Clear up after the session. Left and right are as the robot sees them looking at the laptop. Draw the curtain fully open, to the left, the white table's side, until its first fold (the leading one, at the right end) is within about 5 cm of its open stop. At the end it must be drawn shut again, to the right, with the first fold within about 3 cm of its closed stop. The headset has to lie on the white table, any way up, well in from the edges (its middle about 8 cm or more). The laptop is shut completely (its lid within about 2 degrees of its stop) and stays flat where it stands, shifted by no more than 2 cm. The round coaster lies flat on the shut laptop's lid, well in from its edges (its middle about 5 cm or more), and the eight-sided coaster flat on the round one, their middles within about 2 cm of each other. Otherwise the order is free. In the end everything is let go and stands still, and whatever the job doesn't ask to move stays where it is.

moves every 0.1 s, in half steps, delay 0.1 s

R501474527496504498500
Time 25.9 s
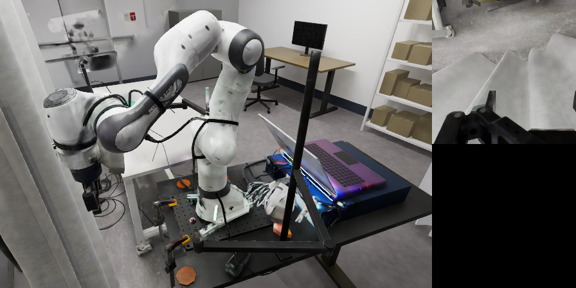C531 R413638396496599514532514406087e509535454

R504450554490508498500
R507414591484512497500
R513388616479514497500
R517376631478516496500
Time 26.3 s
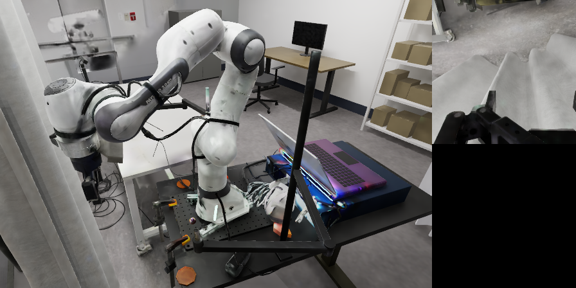C531 R412632404498599511527511404087e513536457

R521376637477518498500
R521382637483524499500
R519388636489532499500
R514394638494536499500
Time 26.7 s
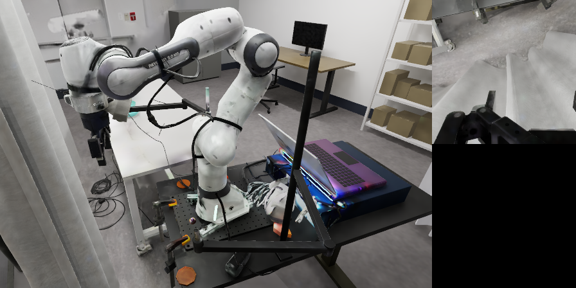C531 R414615425500600502515502401087e526540463

R508398645497538501500
R506400650500540500500
R504400654500542500500
R502400653501544498500
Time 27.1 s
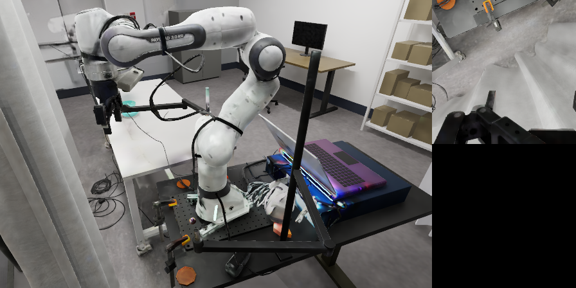C531 R415601447499600499495499400087e533544463

R502398653501544498500
R503398651503546497500
R499398651503546497500
R496410634503540495500
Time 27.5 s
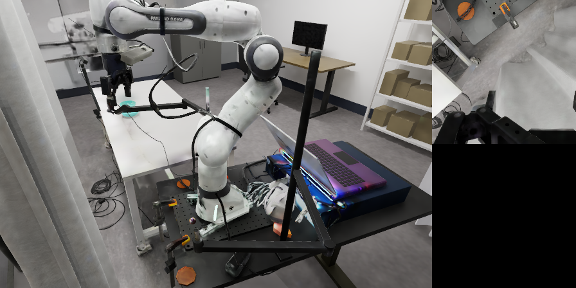C531 R417587470498600499473499404087e534544461

R493422616503536495500
R490442588501528494500
R492456567503522495500
R492470541503514495500
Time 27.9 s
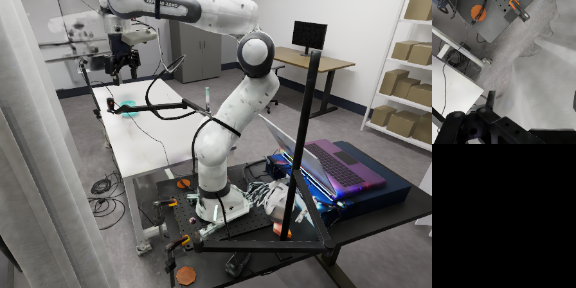C531 R417577486497600499458498409087e529541459

R495480524503510495500
R498486514503506495500
R500488513503504495500
R500490513502504496500
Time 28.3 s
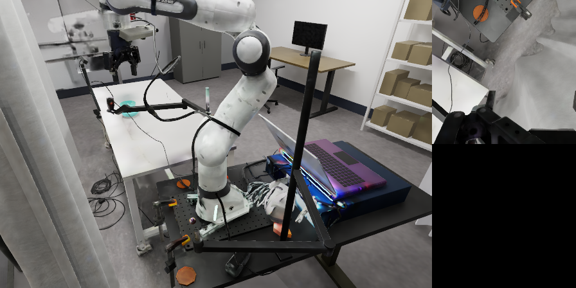C531 R416575488498600499455499411087e527540459

R500490513
R499492511
R499494506
R500498504
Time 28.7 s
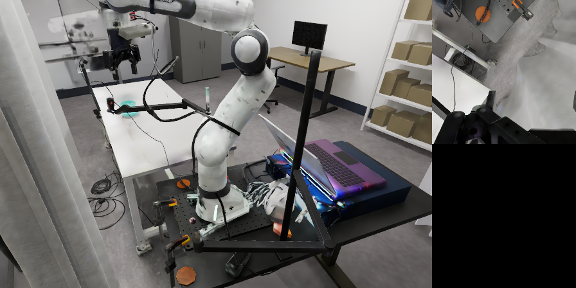C531 R416574490499600500454500411087e526540459

hold
hold
hold
hold
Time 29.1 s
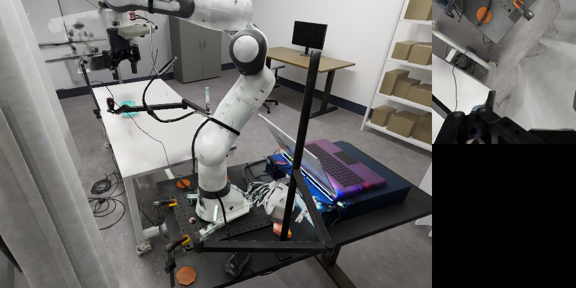C531 R416574490500600500453500412087e525539459

R504500502e501500498
R508502510500504500500e503500495
R519502526500510500500e506502487
R529504542500518500500e509502480
R543506559500526500500e513504471
R555508572500532500500e515506463
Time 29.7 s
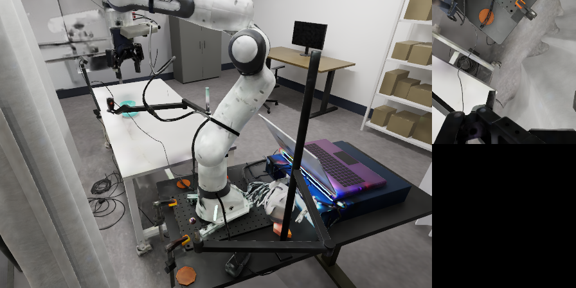C531 R419574495500600500448500415087e525539457

R571510581500538500500e516506455
R586514586499544502500e519508445
R601516586499548502500e518512436
R617520585501554503500e518514427
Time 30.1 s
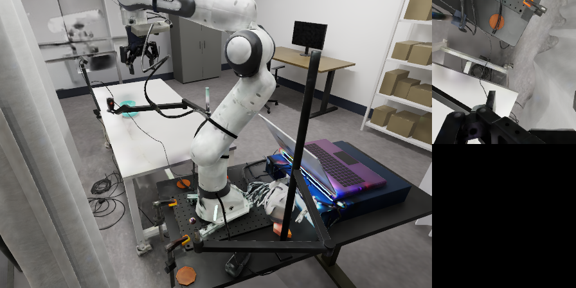C531 R429574509501600500431500427087e525540451

R632524578501558503500e515516419
R646526571501562503500e508516411
R656526563501564503500e498518404
R664528551503566503500e485518398
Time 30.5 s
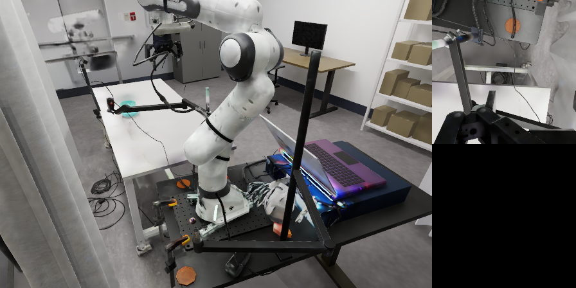C531 R450576524501600498412500452087e525540441

R668528537504568502500e472518397
R673530522504572502500e462520397
R673530507504572502500e449520400
R672530493505574503500e436520405
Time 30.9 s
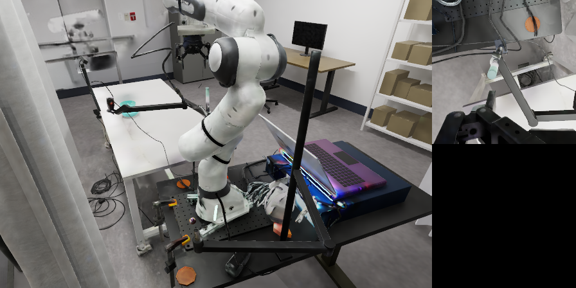C531 R478578532501600497401500487087e520542429

R669532476506574501500e424522410
R662532462506574501500e415522417
R652532451506572501500e406522426
R644532441506570501500e399522438
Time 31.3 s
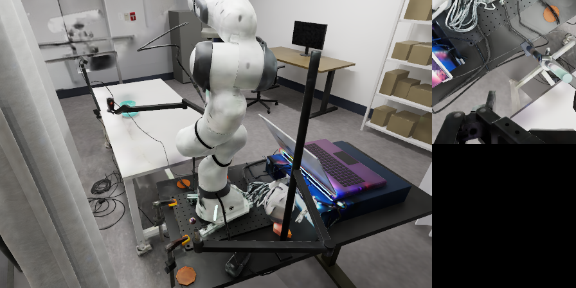C531 R508580529500600497404501527087e509543418

R632532433507570499500e394522449
R617532426507568499500e391522459
R604532422507564499500e391522470
R590530418507560499500e393522479
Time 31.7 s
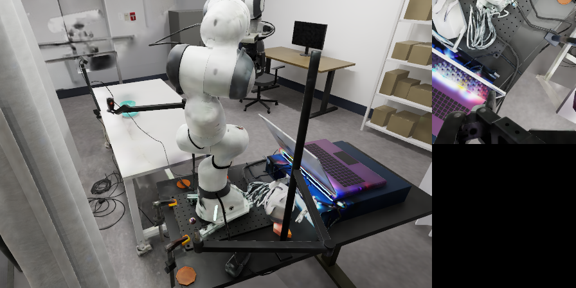C531 R532583518500600496420502560087e494545413

R577530419507556499500e398522488
R564528424508552497500e403522495
R550528430508548497500e410522500
R537526438508542497500e419520505
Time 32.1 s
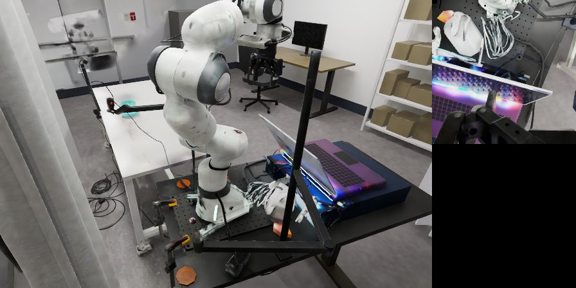C531 R546585504499600497441502581087e481546413

R528526449508536497500e429518505
R518524460508530497500e440518506
R510522474507522499500e452516504
R501520487507516499500e462514500
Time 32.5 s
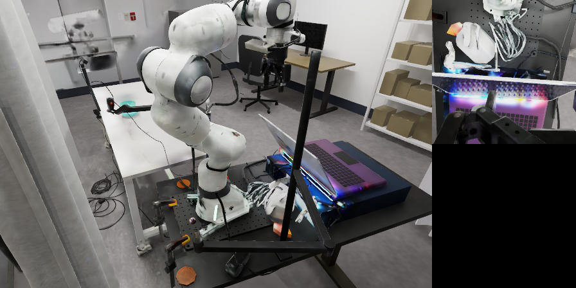C531 R553586493499600497457503590087e472548415

R495516502507508499500e472512498
R491516511507504499500
R488514517508502497500
R488514517508500497500
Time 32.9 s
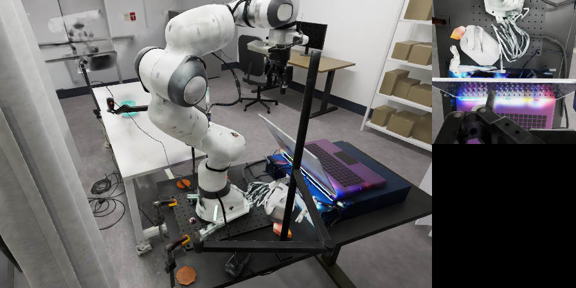C531 R554587491499600497462503592087e470548416

R488514517507500499500
R489514515507500499500
R491512511507500499500
R493508506
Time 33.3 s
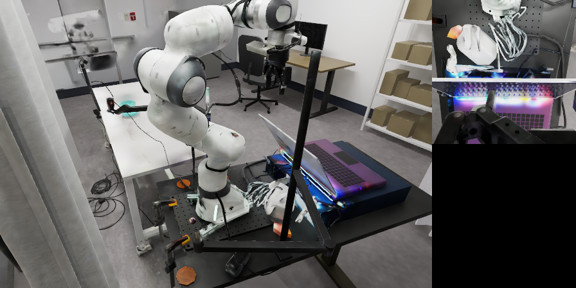C531 R553588492500600498462502592087e469548415

R495504502
hold
hold
hold
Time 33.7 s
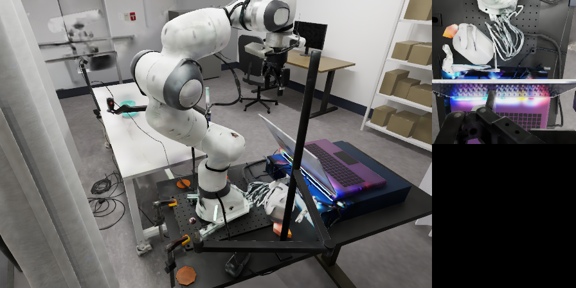C531 R552589493500600500462500592087e468550414

hold
hold
R508536486497500501460
R513572473497500501460
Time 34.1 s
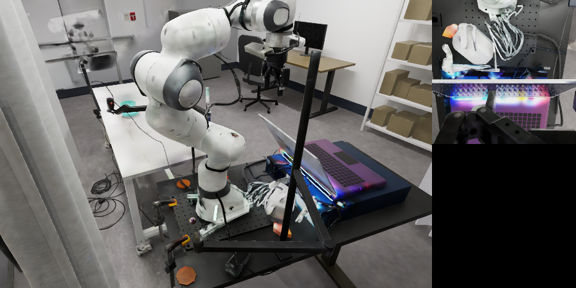C531 R552589493500600501462500592086e467550414

R522618453497500501460e501534450
R526648433498498499460e500546434
R526664433499496497460
R519668445501492498460
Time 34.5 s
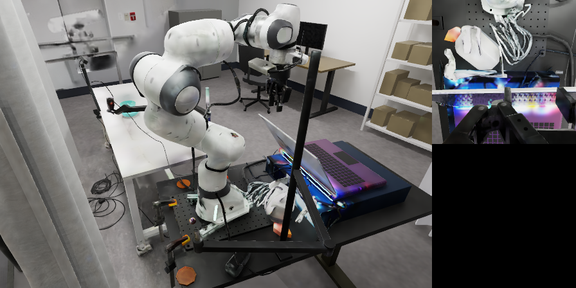C531 R556605487499600498465501594050e467552412

R516656470502490496460e517536444
R518644489502490496464e530520459
R523600502502490496474
R525562512501492498483
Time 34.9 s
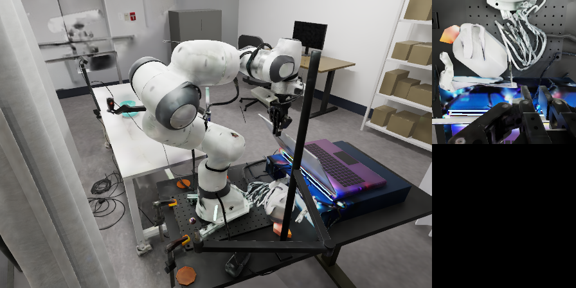C531 R559628482499600500464500593012e467556406

R534528513499494497493
R540512514496496498500
R555498519496496494500e564470509
R573484523497496492500e568466514
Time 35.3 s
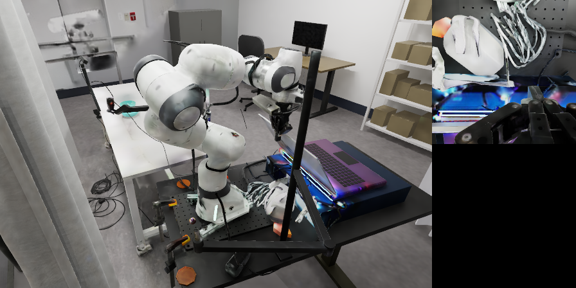C531 R562634484500600502463498593000e470555406

R591470531498496490500
R612462538499498488500
R634460548498498486500
R648464552497498488500
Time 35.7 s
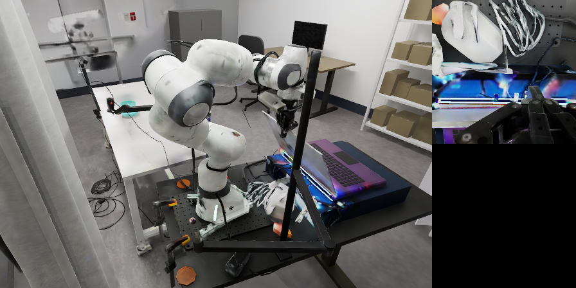C531 R569630487503600504463497593000e476552407

R655472556494496489500
R658480555494496489500
R668488560492494488500
R676498563493494490500
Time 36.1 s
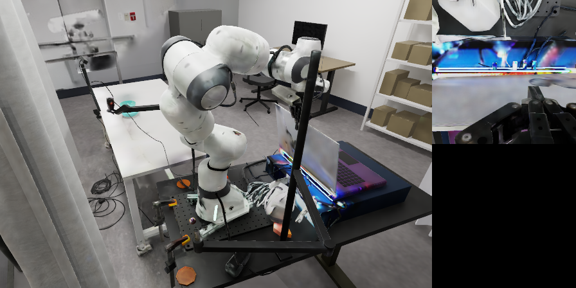C531 R585625494508599507464496593000e487544415

R679518565493494490500
R681534565493496492500
R681550565492496490500
R679560565491494487500
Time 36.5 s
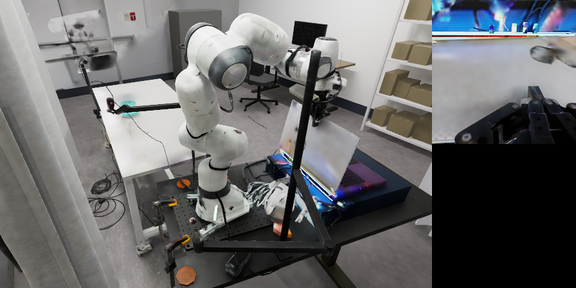C531 R606627503511599510464494593000e500538431

R670576560489494486500
R661590556487494485500
R648604552487494485500
R639616548485492484500
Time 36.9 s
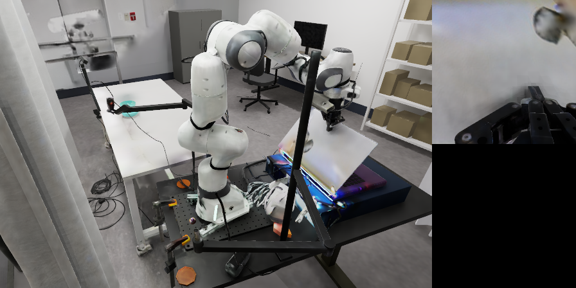C531 R625637511514598513465492593000e513536456

R624626541485492484500
R611632536487492485500
R590626528489492486500
R572616524492490490500
